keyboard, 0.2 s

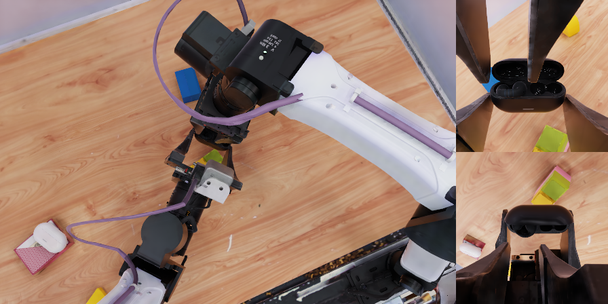R -27 580 197, -22 96 17, 90 27 -34, 31. L -30 626 187, 38 -1 92, 89 28 -36, 68. Camera 755, 0 96 26, 100 0 0

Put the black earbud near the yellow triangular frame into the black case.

R> a4 r2 s7 x5 L> x13
